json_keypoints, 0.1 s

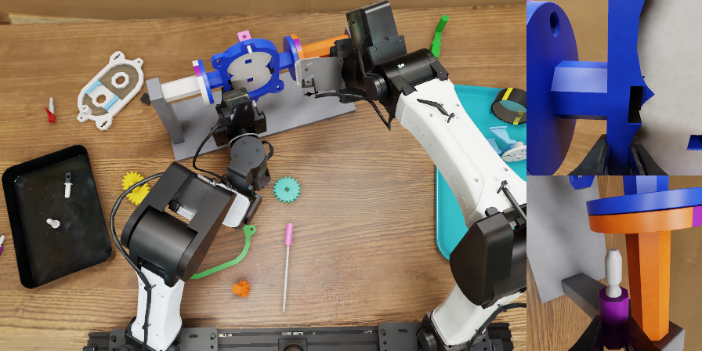R 475 -86 215, 59 21 -78, 78 12 61, 14. L 463 119 157, 96 28 2, 28 -96 3, 13. Camera 30 42 908, 33 2 -94, -2 -100 -2
{"right": {"points": [404.6, -110.8, 309.3, 461.5, -87.6, 204.8, 488.3, -83.6, 225.8]}, "left": {"points": [347.4, 85.1, 154.3, 467.2, 102.9, 157.0, 458.0, 134.6, 156.2]}}

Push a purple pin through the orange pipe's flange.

{"right": {"points": [442.4, -104.7, 316.4, 516.2, -82.3, 224.0, 529.8, -78.3, 238.0]}, "left": {"points": [347.7, 85.0, 154.3, 465.6, 109.0, 156.9, 460.0, 128.2, 156.3]}}
